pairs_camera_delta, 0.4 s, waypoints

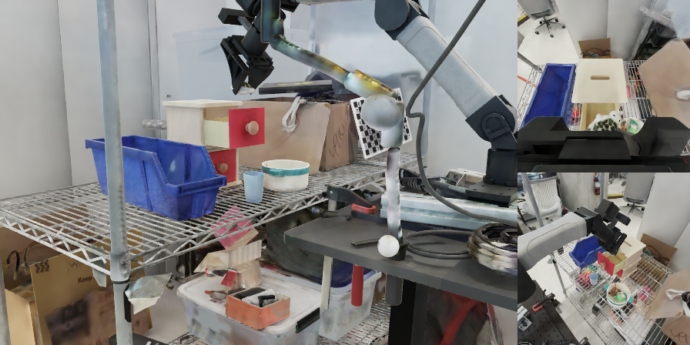R -35 -199 1135, -49 63 60, 68 -15 72, 47. Camera 283, 0 -98 -20

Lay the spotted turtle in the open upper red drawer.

position x=-12 y=+8 z=+0 rotation rx=+0.2 ry=-0.3 rz=+0.8 grip=-21
